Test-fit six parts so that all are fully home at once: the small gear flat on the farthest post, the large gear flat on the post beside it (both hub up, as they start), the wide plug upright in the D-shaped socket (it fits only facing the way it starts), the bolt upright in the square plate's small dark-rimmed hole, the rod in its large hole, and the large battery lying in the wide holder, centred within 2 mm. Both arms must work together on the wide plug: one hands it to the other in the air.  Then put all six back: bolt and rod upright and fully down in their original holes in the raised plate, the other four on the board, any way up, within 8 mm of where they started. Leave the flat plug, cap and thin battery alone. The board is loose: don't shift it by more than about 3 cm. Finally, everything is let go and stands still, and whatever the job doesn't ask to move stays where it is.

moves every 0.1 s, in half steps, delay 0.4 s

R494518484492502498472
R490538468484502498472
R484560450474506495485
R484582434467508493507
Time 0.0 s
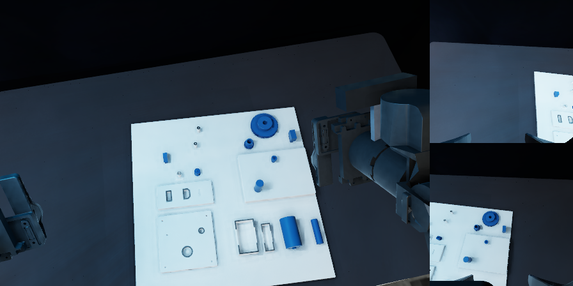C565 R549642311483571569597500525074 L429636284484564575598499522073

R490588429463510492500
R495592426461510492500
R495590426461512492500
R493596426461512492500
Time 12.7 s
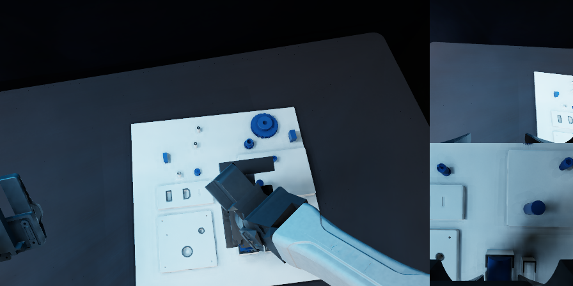C565 R517689287495595532599500514046 L429636284484564575598499522073

R498434501
R502412517505498503500
R511400530505496503500
R522416551506492502500
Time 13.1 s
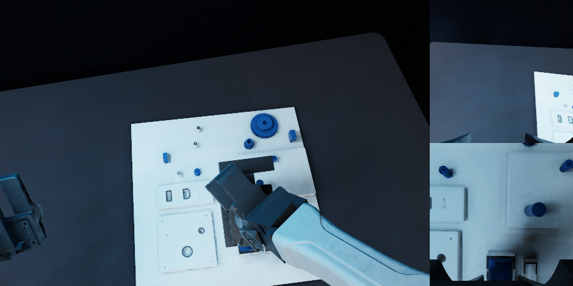C565 R517688287495595532599500514046 L429636284484564575598499522073

R534438567504490499500
R539460566503488497500
R536478567499486496500
R531490570497484495500
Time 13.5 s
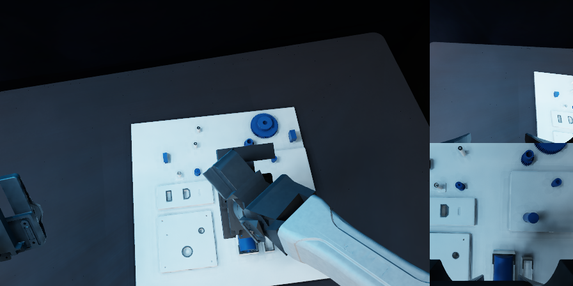C565 R515676293492593536599503515046 L429636284484564575598499522073

R529494572497484495500
R530494574499484496500
R528494576501484496500
R526494575502484499500
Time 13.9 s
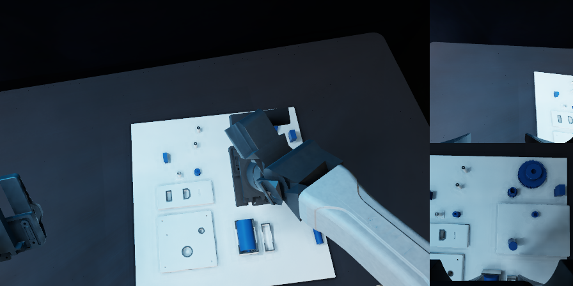C565 R520671304491592539599503516046 L429636284484564575598499522073

R525498577502484499500
R524502581502484499500
R520504580504484499500
R520510582502484499500
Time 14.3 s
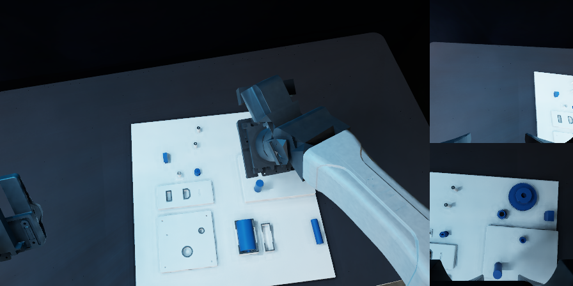C565 R525671319491591539598501521046 L429636284484564575598499522073

R518514581502486499500
R513514576504488501500
R508522556502490501500
R501524542500492500500
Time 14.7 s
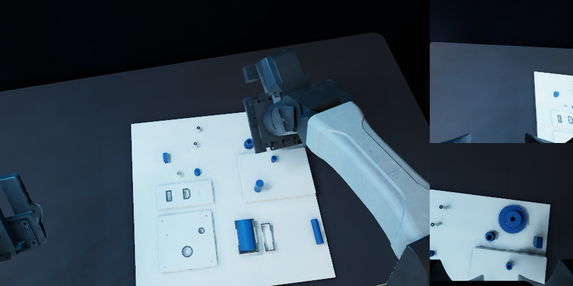C565 R529673330489591540597500525046 L429636284484564575598499522073

R497524536
R495520534
R497512526
R500508525
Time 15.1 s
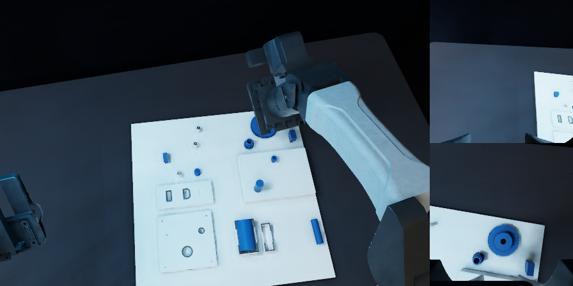C565 R531677341488591540596500530046 L429636284484564575598499522073

R500506525
R500508525
R500510525
R500512523
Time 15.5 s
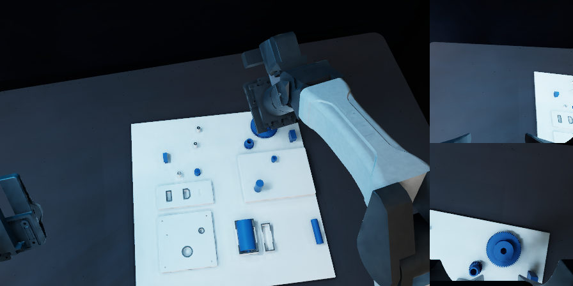C565 R530681343487591539595500531046 L429636284484564575598499522073

R500510523
R501506519
R502500517
R502496517
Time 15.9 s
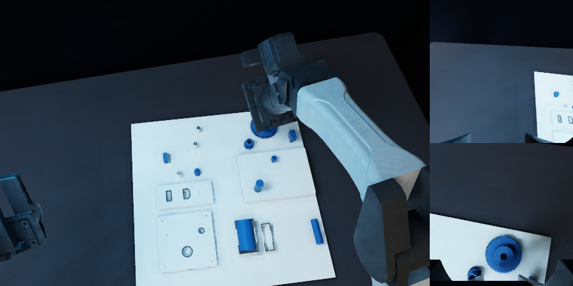C565 R530683345487591539595500531046 L429636284484564575598499522073

R502496515
R502496515
R503498513
R501500511
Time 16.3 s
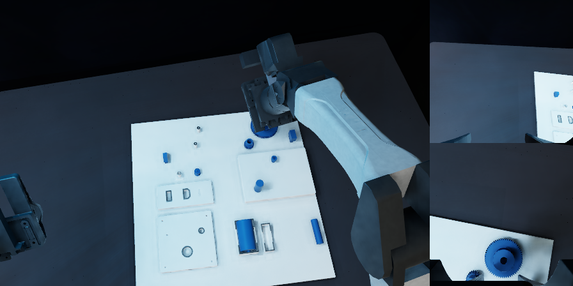C565 R530684346487591539595500531046 L429636284484564575598499522073

R501500504
hold
hold
hold
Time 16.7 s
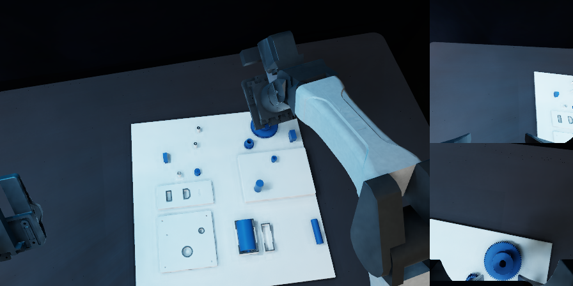C565 R530683347487590540595500531046 L429636284484564575598499522073

R498506506
R497508510
R496514514
R497516512
R498510508
R498510506
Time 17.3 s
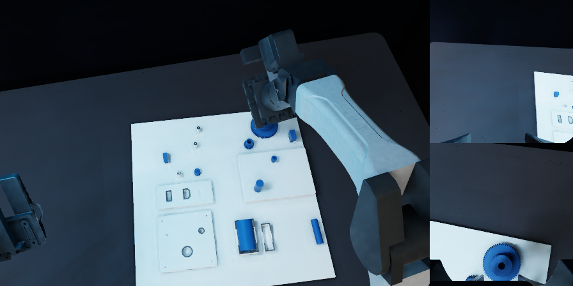C565 R530684348486590540595500532046 L429636284484564575598499522073

R500508508
R500508508
R498512508
R500514506
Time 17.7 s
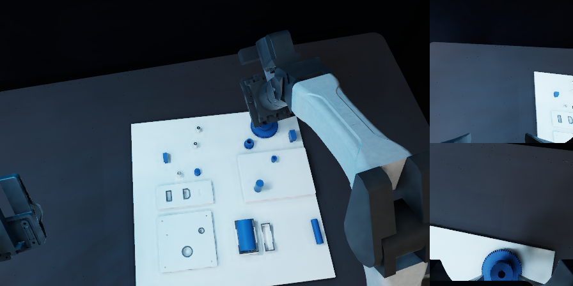C565 R529686349487591540595500532046 L429636284484564575598499522073

R499510504
R501508502
R502506501
R502506499
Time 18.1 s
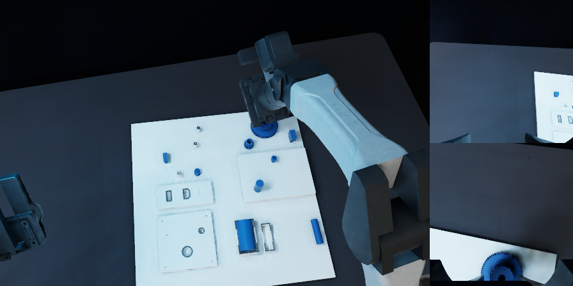C565 R529688350486591540595500532046 L429636284484564575598499522073

R503506497
R503506497
R503506497
R503506495
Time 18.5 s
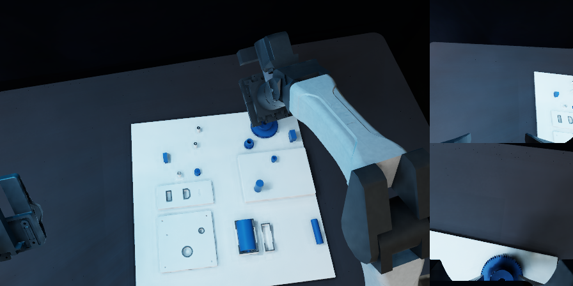C565 R529688351486590541595500532046 L429636284484564575598499522073

R502506494
R502506494
R502504494
hold
hold
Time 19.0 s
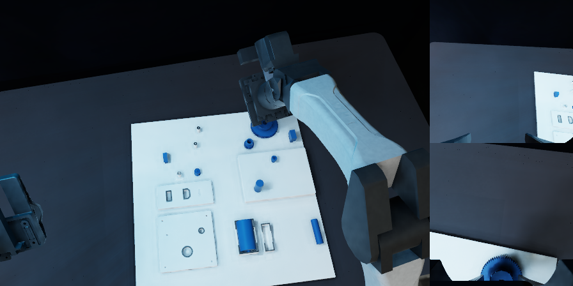C565 R529688351486590541595500532046 L429636284484564575598499522073

hold
hold
R500498500500500500471
R500498500500500500471
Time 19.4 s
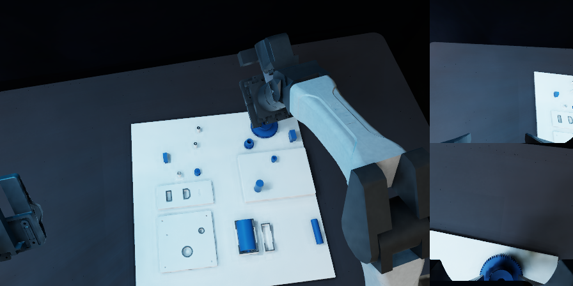C565 R529689351486591540595500532046 L429636284484564575598499522073

R500498500500500500484
R500498500500500500488
R500498500500500500488
R500498500500500500488
